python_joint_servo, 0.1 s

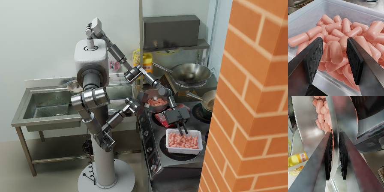R joints 105 -102 -120 -97 14 66 71, 375 94 103, 51 61 -61, -39 -47 -79, 8. L joints -131 -116 156 -35 -63 25 41, 581 -236 83, 22 -81 -55, -96 -27 1, 31. Camera 116 -1552 1328, 11 82 -56, 99 -14 0
right.servo_j([1.828, -1.784, -2.087, -1.691, 0.236, 1.155, 1.231])
right.gripper.move(0.008)
left.servo_j([-2.287, -2.019, 2.718, -0.611, -1.099, 0.440, 0.713])
left.gripper.move(0.031)

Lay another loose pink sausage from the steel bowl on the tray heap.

right.servo_j([1.823, -1.784, -2.084, -1.690, 0.232, 1.154, 1.236])
right.gripper.move(0.004)
left.servo_j([-2.285, -2.013, 2.721, -0.617, -1.094, 0.445, 0.703])
left.gripper.move(0.032)
